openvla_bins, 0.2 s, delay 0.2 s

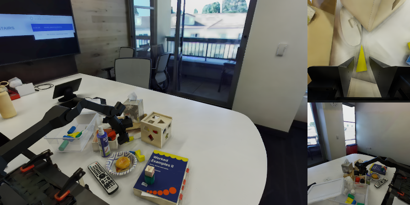R -161 216 976, 39 72 57, 31 48 -82, 36. Camera 640, -1 -90 -43

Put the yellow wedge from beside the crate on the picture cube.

128 127 129 128 128 128 86
